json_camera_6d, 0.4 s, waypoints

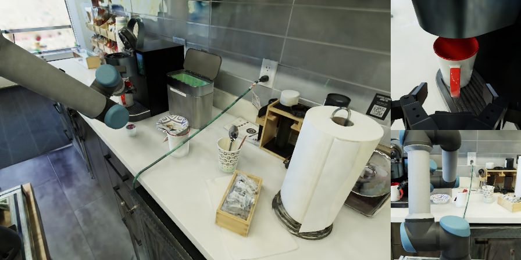R -348 -174 1005, -17 5 98, 98 -9 18, 80. Camera 555, 1 -84 -55
{"arm": {"position": [-0.348, -0.174, 1.005], "rotation": [-0.098, -0.995, 0.028, 0.980, -0.091, 0.177], "gripper": 0.080}}

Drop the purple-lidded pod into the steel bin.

{"arm": {"position": [-0.306, -0.075, 0.924], "rotation": [0.158, -0.949, 0.272, 0.984, 0.127, -0.128], "gripper": 0.080}}
